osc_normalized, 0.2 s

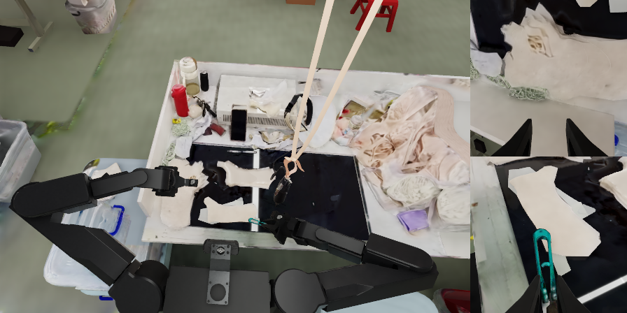R 276 -150 50, 34 77 -54, 92 -39 2, 14. L 363 204 182, 43 0 -90, -90 1 -43, 29. Camera -104 -29 1082, 55 1 -83, 6 -100 2

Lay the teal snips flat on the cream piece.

[0.160, 0.307, 0.001, 0.005, 0.005, -0.068, 1.00, 0.000, 0.000, 0.000, 0.000, 0.000, 0.000, 0.41]
